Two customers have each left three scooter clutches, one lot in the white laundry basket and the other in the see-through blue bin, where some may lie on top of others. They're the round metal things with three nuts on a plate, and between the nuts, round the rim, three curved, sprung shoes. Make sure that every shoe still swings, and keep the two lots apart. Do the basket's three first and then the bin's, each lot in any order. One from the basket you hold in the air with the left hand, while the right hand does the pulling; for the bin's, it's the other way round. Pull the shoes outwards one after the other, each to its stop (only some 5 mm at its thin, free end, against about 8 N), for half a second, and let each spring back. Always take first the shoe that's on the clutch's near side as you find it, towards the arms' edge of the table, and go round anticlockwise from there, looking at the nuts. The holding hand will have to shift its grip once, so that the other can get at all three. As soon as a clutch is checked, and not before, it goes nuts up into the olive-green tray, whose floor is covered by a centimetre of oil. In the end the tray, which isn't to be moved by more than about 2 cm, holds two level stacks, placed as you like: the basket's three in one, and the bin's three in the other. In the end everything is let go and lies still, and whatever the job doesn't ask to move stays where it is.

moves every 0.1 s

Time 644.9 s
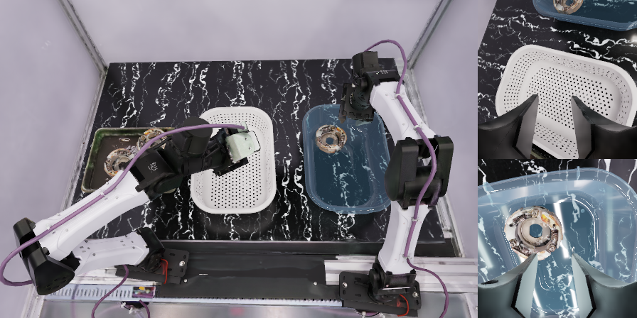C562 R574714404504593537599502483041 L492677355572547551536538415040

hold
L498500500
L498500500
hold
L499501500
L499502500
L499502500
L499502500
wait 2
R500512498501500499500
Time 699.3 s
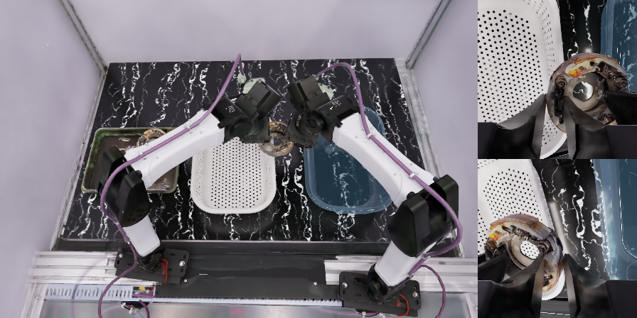C562 R527695376484587547593529477024 L506692378521580556598480492022

L491501495498484496490
L491501495498483497490
L491501496498484497490
L492500497498485497490
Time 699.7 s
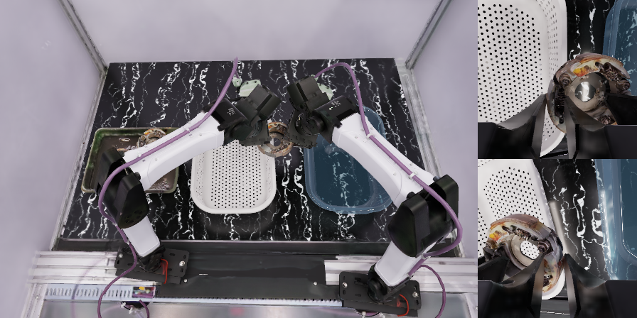C562 R527695376484587547593529477024 L505693377517580558598479501022

L493501498498488497490
L495500498498490497490
L495500499498492497490
L496500499498492497490
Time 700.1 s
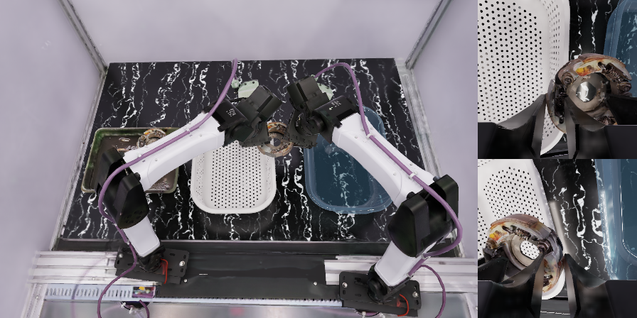C562 R527695376484587547593529478024 L504693377515580558598479504022

L496500499498493498490
L496500499499493498490
L497500500499495498490
L498499501500496498490
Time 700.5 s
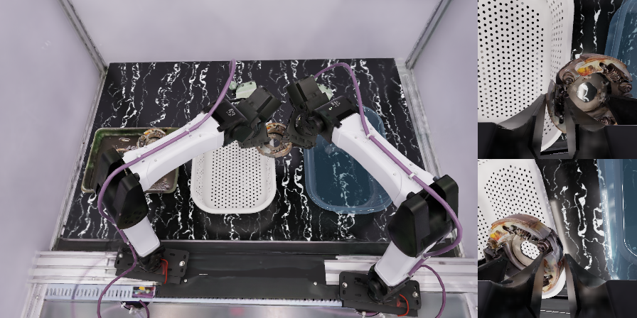C562 R526695376483587546593530478024 L504693376514581557597478508022

L499499502500497499490
R501500502 L500499502
R501500502 L500499503
L500498503
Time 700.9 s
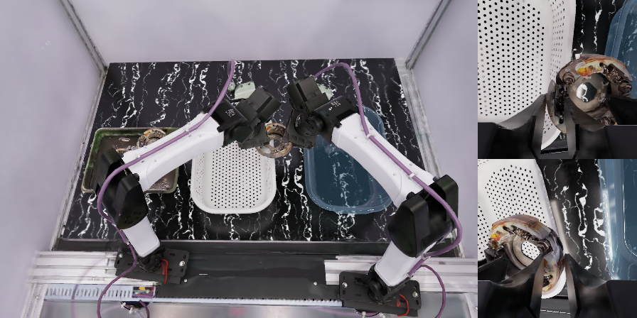C562 R526695376483587546593530478024 L503693376513581557597477510022

L500498503
L500498503
L500498503
L500498503
L500498503
L500498503
L500498503
L500498503
L500499502
L500499502
L500499502
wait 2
R500502500
R501502499
R501502499 L503500502501505500490
R500502499 L506500504501510501490
R500502499 L509499505502516501519
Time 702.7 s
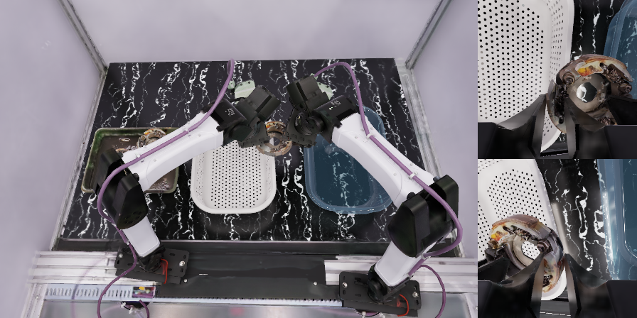C562 R526694377483586548592531477024 L503692377514580558597477509022

R501503498 L512500505502520501519
R501504496 L513501502501519501518
R501504495498496498490 L513504494496519500500
R499504494498495498490 L513507490493518498500
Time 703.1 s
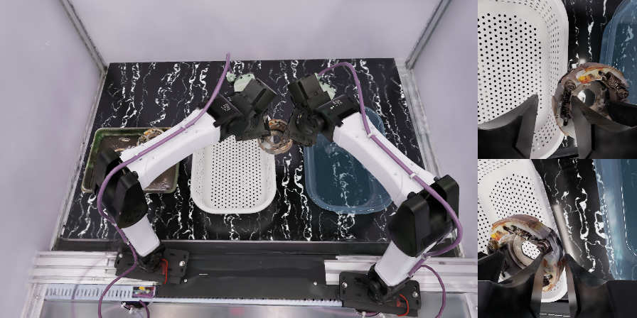C562 R527694377484586548591532474024 L503690381518578560597475504040

R498504494499495498490 L513512488487518494500
R498503496499495499490 L514517487484519491500
R498502497500496499490 L514517486485518493500
R499503498 L515518485485518492500
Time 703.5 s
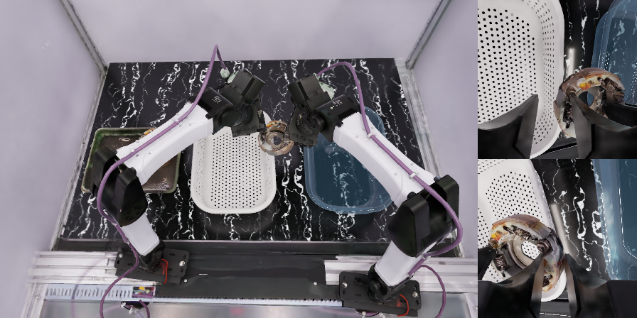C562 R527694377484586548592530476024 L502690383526581552594467504040

R498502498 L517520482483519491500
R499502498 L518519481486519493500
R499502498 L518518482489517496500
R499502499 L517516482492516498500
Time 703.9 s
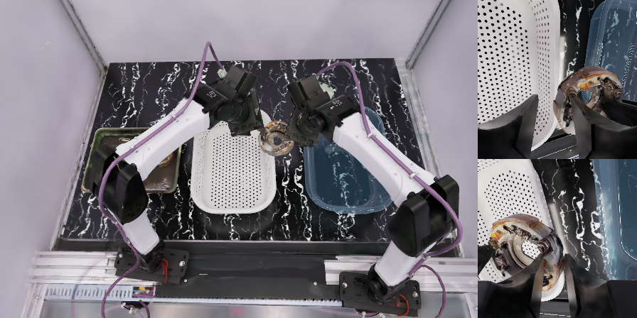C562 R527694377484587547593529477024 L502691383533583545592461504040

R499502499 L516516482494516500500
L515514483495515500500
R498499500 L514513484495515500500
R498498501 L512512486496513500500
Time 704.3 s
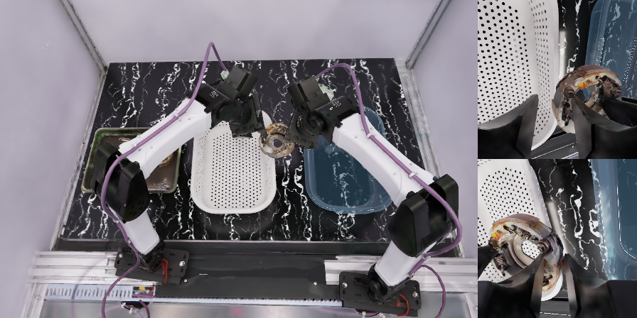C562 R528696376485588546593528477024 L503693382535584542592461501040

R498496502 L510509488496511499500
R497494503 L508506489497508499500
R496493505502500502490 L507505490497506499500
R497494504 L503502494
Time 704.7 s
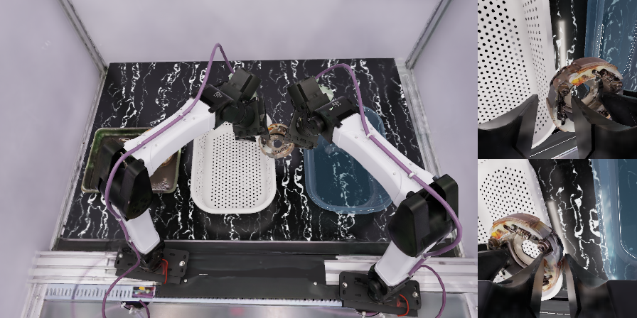C562 R527696376484587546593529477024 L506695380539585536591460494040

R498495502 L499500498
R499495502 L497500500
R499495502 L497500501
R499495502 L497500501
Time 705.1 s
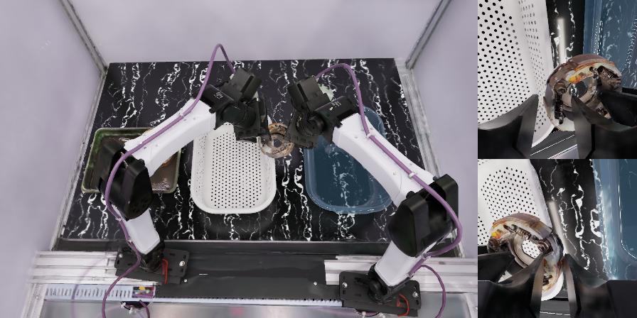C562 R527695376484587546593529477024 L506695379540585535591460493040

R499496502 L497500501
L497500501
R501502499 L497500501
R501504498 L497500500
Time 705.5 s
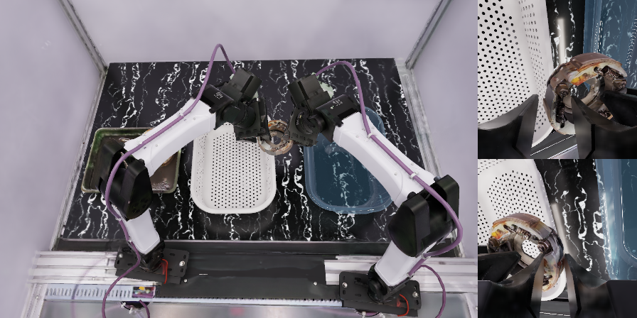C562 R527694377483586548593531478024 L506695379540585535591460493040

R502504498 L498500500
R502504498 L498500500
R502504498 L498499500
R501504498 L498498500
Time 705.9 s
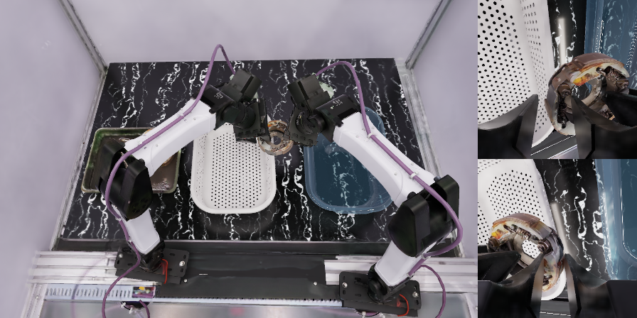C562 R527694377483586548593530477024 L506696379540585535591460493040

R501503499 L499498500
R501503499 L500497500
R501503499 L500497500
R500503500 L500497500
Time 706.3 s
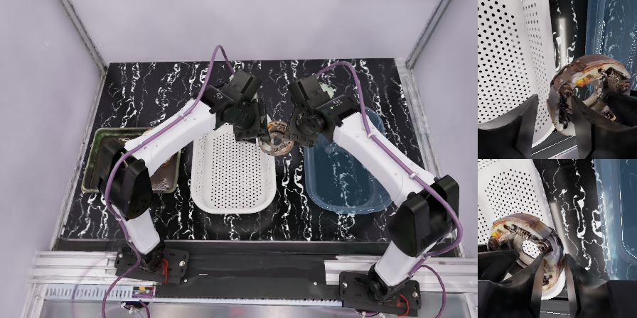C562 R527694376484587547593530477024 L506696379539585535592460494040

R500502500 L500497500
R500502500
R500502500
R500502500
R500502500
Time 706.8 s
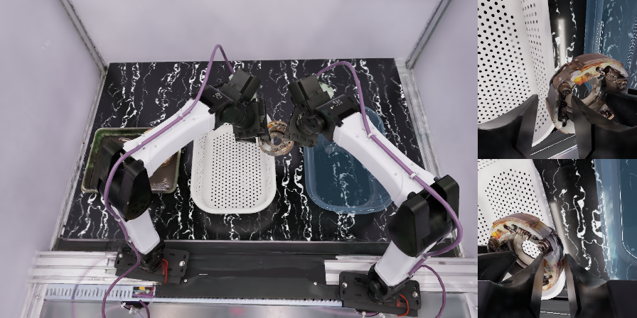C562 R527694376484587547593530477024 L506695379540585535591460493040

R500502500 L501500501501500499460
R500502500 L501500501501501499460
R500502500 L501500501501501499474
L501500501501501499475
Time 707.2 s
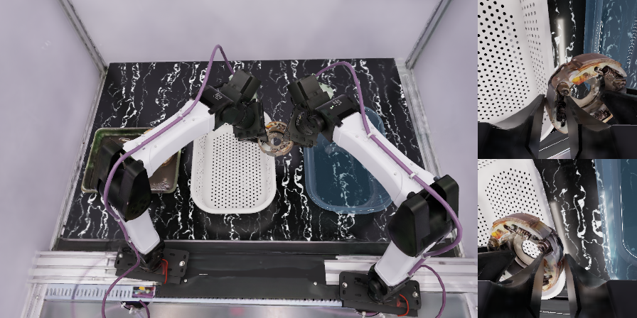C562 R527694376483587547593530477025 L506695379540585535591460494026

R503507498498500498490 L504492502503501497475
R504513496496500497490 L507485503504501494490
R504512496496500497517 L507484503504501494490
R504512496496500497517 L507483503504501494490
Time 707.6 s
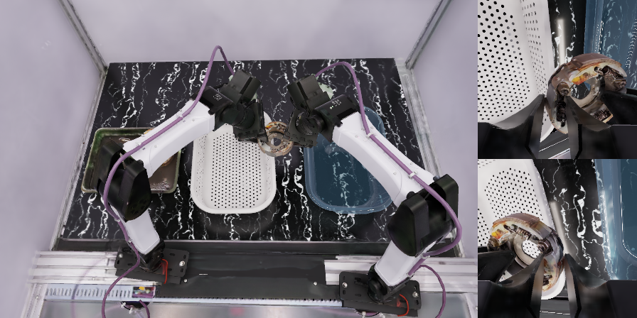C562 R526694377483586548592531477032 L505696379539585535592460494026

R505509496496500497517 L507483504504501494490
R509510491494499495500 L511478505505502492490
R515505485492499493500 L516472509506502489490
R519498482491499492500 L518470510507502488490
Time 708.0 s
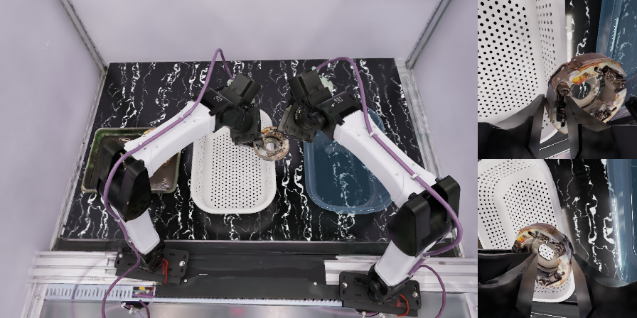C562 R524688380479582553591537479041 L503699377535588533593465495026

R534501473489499491500 L512471510507500489490
R548510464488499490500 L507471509507499489490
R552521460486498489500 L505472508507498490490
R557526456486498489500 L497473507506497490490
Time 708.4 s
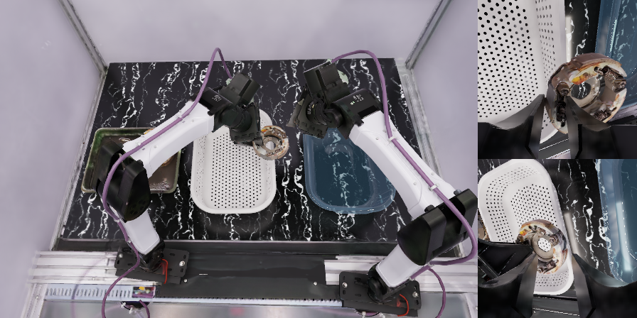C562 R531680378478580556589540478041 L503698378535587534593464496026

R556531455485496489500 L491475506506495491490
R558536453484495488500 L486479505505494493490
R547536459484495489500 L491481506504495493490
R545534458485495490500 L487482505504495494490
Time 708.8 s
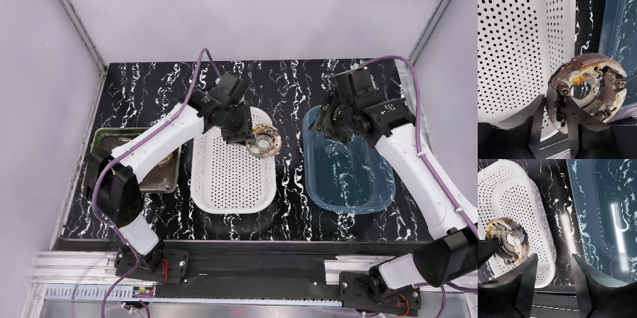C562 R544679373480579557589539477041 L497696378535586537593463499026

R545533457485494490500 L480485504504494494490
R551534453484495491500 L471487502503493495490
R544532459484495491500 L478485503504495495490
R535531460484494492500 L477484503504496495490
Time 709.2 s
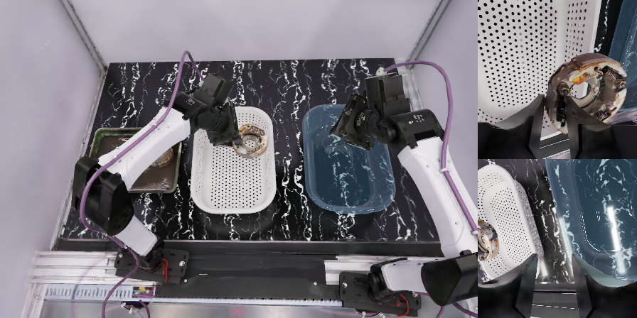C562 R556677368482578559589539476041 L488696378531587539593464506026

R528533462483493492500 L474486502504497496490
R528535460482494493500 L464490499503496497490
R525535463482495493500 L472490500503498496490
R518533466482495493500 L472489499503498496490
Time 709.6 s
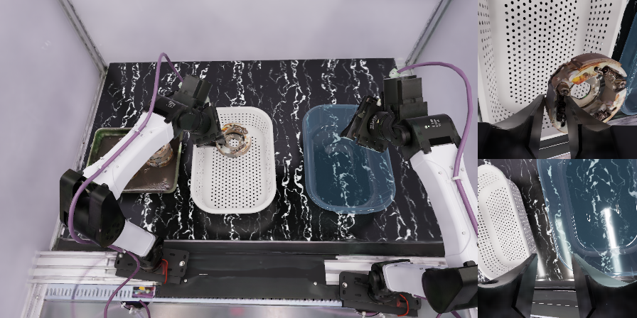C562 R561675366482578560590538478041 L476695377527587542593465513026

R510532469482494494500 L473490498502500496490
R508532471482495494500 L468492496502500496490
R508530473483496495500 L475492496501500496490
R508527475484496495500 L473493496501500497490
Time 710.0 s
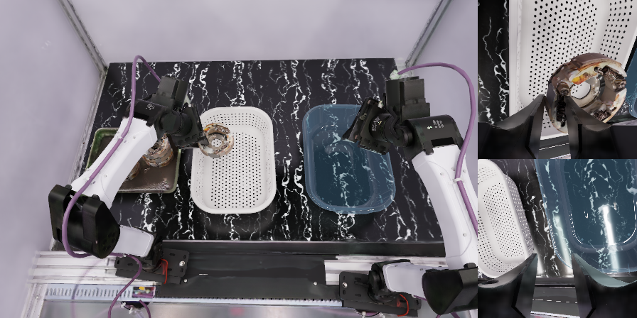C562 R562676364481579558590537478041 L464695377524587544592466517026

R507525476485496495500 L474494496501501497490
R507522477486496495500 L468496495500500496490
R507522478486496495500 L475496495500501496490
R507523478486497495500 L475495494501501497490
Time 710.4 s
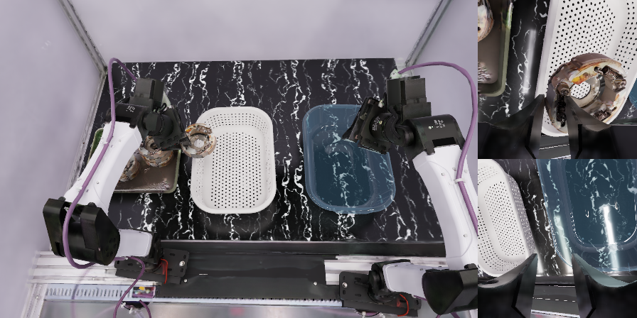C562 R561675364480579558590538479041 L452695376520587545592468523026

R507524478485497495500 L476496494501502496490
R507525478485497495500 L470497493500502496490
R508525478485497495500 L477497494500502496490
R507527478485497495500 L476497495500502496490
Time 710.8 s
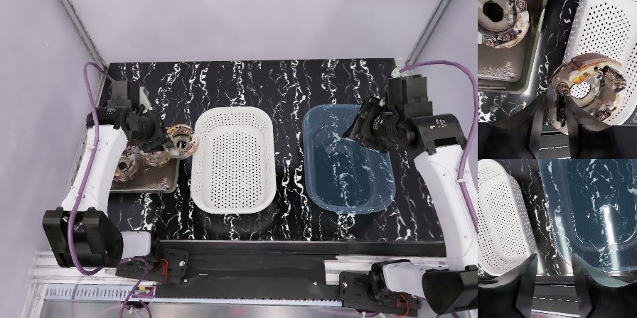C562 R561674364480579559590538479041 L440694375516588546591469527026

R507528478485497495500 L476498494499502496490
R507528478485497495500 L471498492499502495490
R507528478485497495500 L478497493499502495490
R507527479486497495500 L478498494500503495490
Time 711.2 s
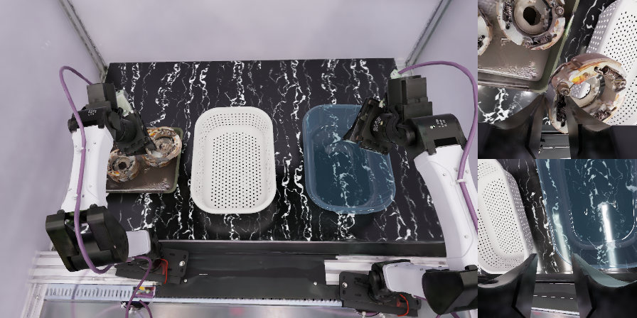C562 R562675362481580556591536480041 L428695373512588545590471532026

R506525482487498496500 L479499495500503495490
R505522486489499497500 L474501495500502494490
R503516489492500498500 L480501497500502494490
R502508494495500499500 L481506499500503494490
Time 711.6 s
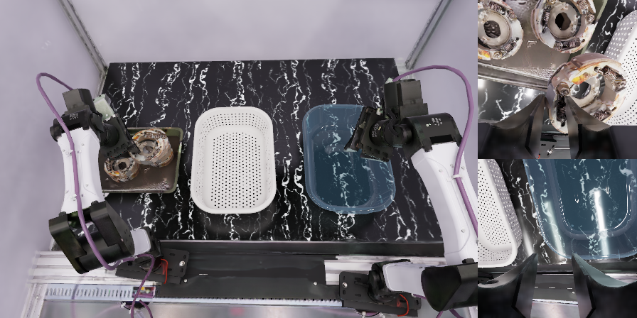C562 R563680359482586548592531478041 L417696371508588546589473536026

R501502498 L481511500499503493490
L476515500499502492490
R500498502 L482513500499502493490
R500497502 L481516501500502494490
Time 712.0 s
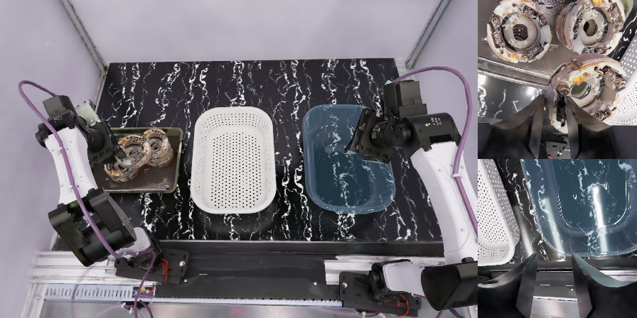C562 R563681358483587546593530478041 L406699370506589544588474540026

R500498502 L483518502501502493490
R499497502 L482521502500501493490
R499497502 L484521501500500493490
R499497502 L490519502500501493490
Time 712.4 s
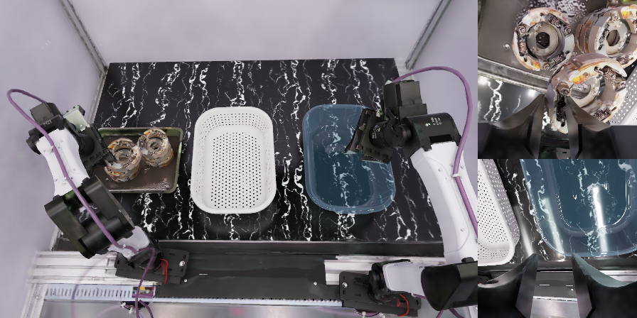C562 R563681358483587546593530478041 L398704369503590544587475543026

R499497502 L495517502501501493490
R499498502 L497516502500500492490
R499497502 L499516502500500492490
R499497502 L501514502500500492490
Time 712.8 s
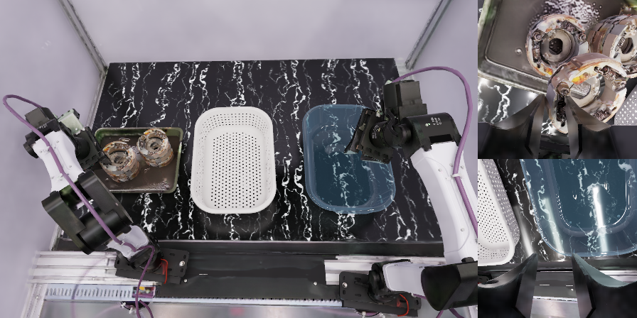C562 R563681358483587546593530478041 L393707369501590544586476545026

R499498502 L502513502500501492490
R500498502 L504511501500501492490
R500498502 L504510501500501492490
R500498502 L504510500500500492490
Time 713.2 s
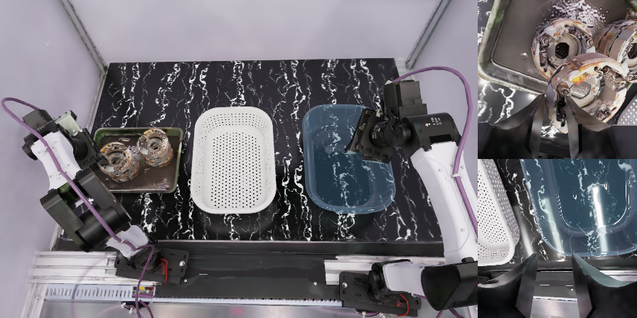C562 R563681358483587546593530478041 L391708369500589545585477546026

R499498502 L503510500499500492490
R500498502 L505510500499500492490
R500498502 L508509501499501492490
R500499502 L509507501499502492490
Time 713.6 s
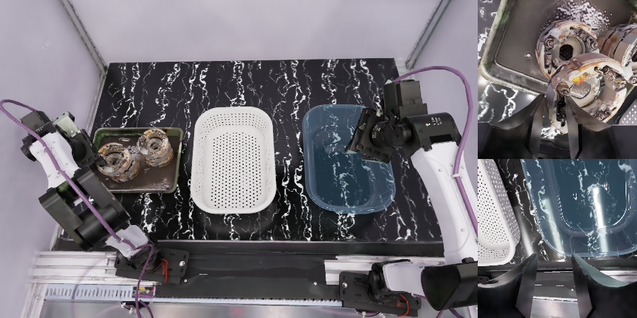C562 R563681358483587546593531478041 L390709369499589545585477548026

L510506500500502492490
L510507500499502492490
L510507500499502492490
L510506500500502492490
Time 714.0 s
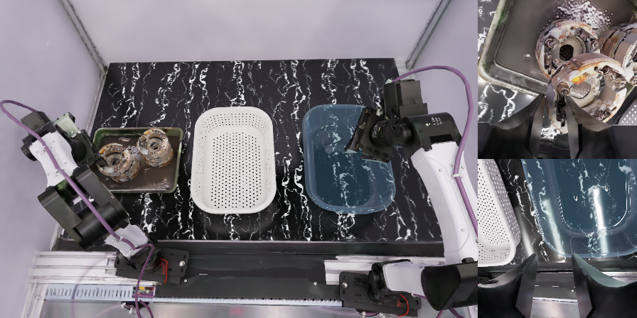C562 R563680359482587547593531478041 L390710369501590544584476548026

L509503500500501493490
L508500499501501495490
L507499499500501496490
L506500499
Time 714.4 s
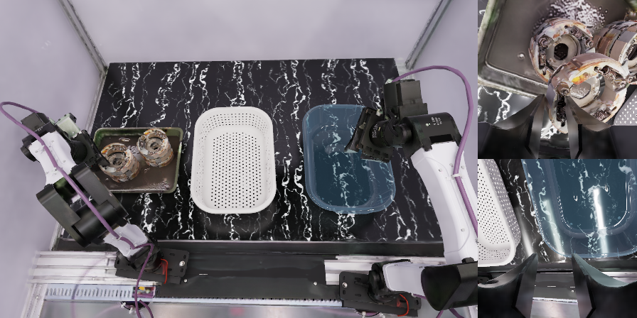C562 R563680359482587547593531478041 L391710369505589545584472547026

L504500498
hold
hold
hold
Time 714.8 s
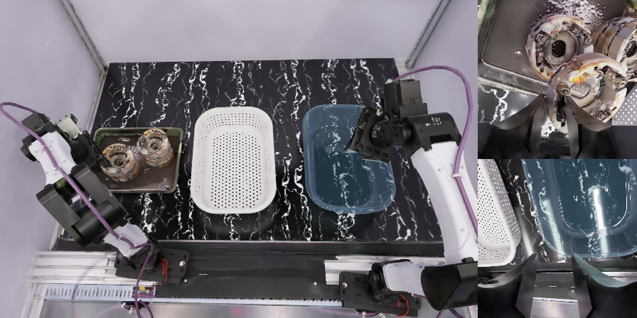C562 R563680359482587547592531478041 L392710369507590544583471547026

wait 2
L496502506
L493504511
L489509517
L484508521
L482504524504500503490
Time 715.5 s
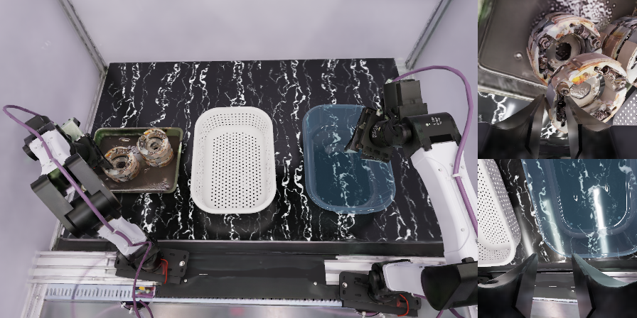C562 R563680359482587547592531478041 L391716370511591540582469548026

L483497523505500504490
L485495520506500505490
L488495517505500504490
L491498514505500504490
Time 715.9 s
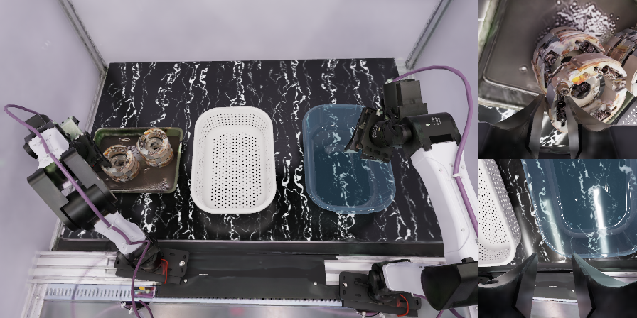C562 R563680359482587547592531478041 L389718373510591541582470548026

L492500512504500503490
L493500511504500503490
L495502510503500502490
L496504508503500502490
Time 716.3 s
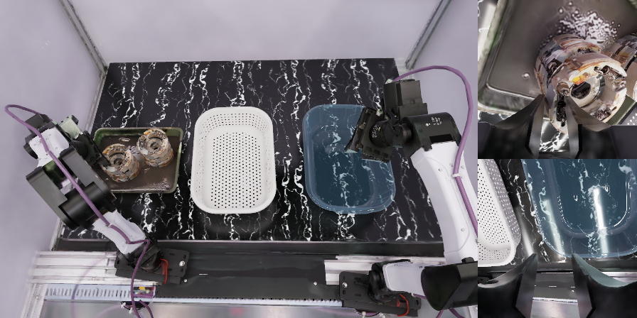C562 R563680359482587547592531478041 L387720374508590542583470547026

L498504506
L499502505
L500501504
L500500503
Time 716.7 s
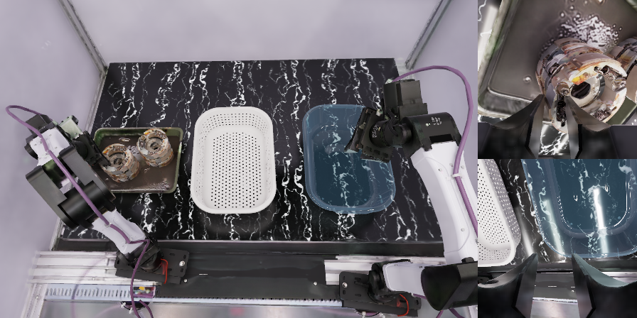C562 R563680359482587547592531478041 L387720375508590543583470547026

L500500503
L500500503
L501499502
L501499502
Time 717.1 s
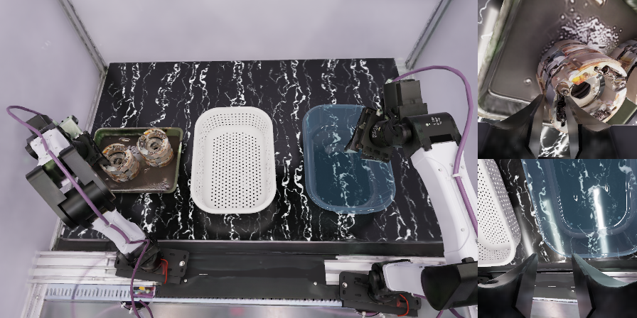C562 R563680359482587547592531478041 L387721375507590544583470547026

L501499502
hold
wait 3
L500503500
L500507501
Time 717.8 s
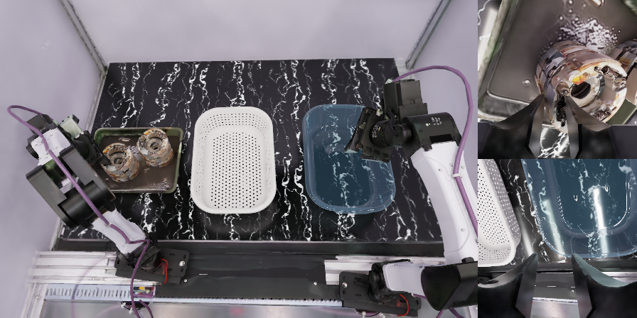C562 R563680359482587547592531478041 L387721376507589544583470547026

L500510498498499500490
L499511496496500500490
L499509496496500500490
L499509496496500500490
L499509496496500500516
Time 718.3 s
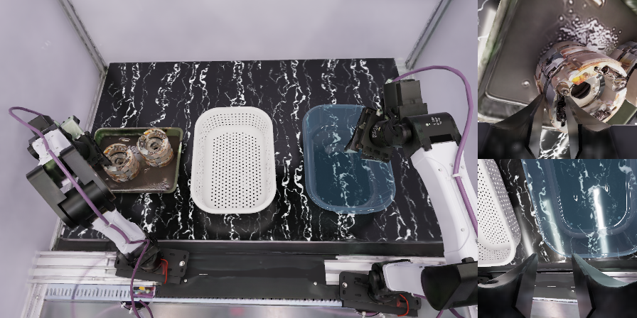C562 R563680359482587547592531478041 L387722376507589544583470547026

L499509496496500500516
L499509496496500500515
L496511492494500502500
L494511491494499503500
